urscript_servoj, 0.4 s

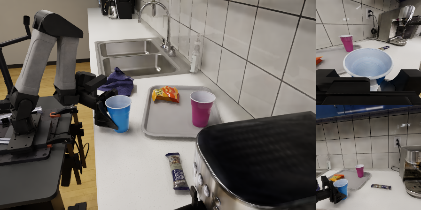R joints 26 121 16 82 64 22, 319 -7 29, 76 -63 -17, -64 -76 -2, 66. Camera 269 -740 524, 22 84 -50, 97 -26 0
servoj([0.4510, 2.1101, 0.2781, 1.4318, 1.1180, 0.3779])
rq_move(28)

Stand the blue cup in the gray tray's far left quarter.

servoj([0.4532, 1.7930, 0.2692, 1.1266, 1.1212, 0.3745])
rq_move(24)
